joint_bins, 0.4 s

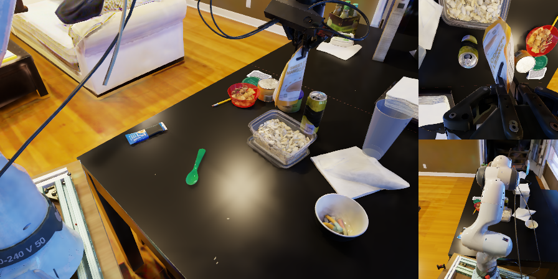R joints 0 32 8 -90 7 138 -13, 757 119 282, 26 19 -95, -27 96 11, 15. Camera 149 -391 623, 38 64 -67, 85 -52 -1

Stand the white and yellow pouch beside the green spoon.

104 76 146 52 166 136 46 1
